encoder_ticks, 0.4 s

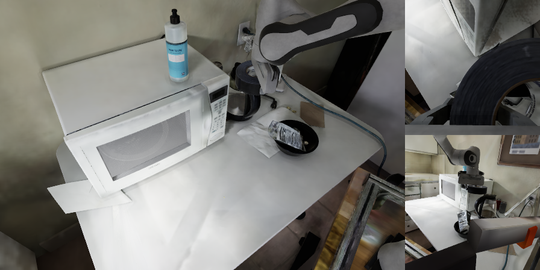R joints -23 20 23 -106 -10 122 -7, 624 -20 275, -3 0 -100, 83 -56 -2, 41. Camera 195 552 764, 54 -41 -73, -60 -80 0
1790,2279,2310,843,1938,3442,1974,41

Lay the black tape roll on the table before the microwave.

1826,2184,2345,582,1958,3634,2137,0
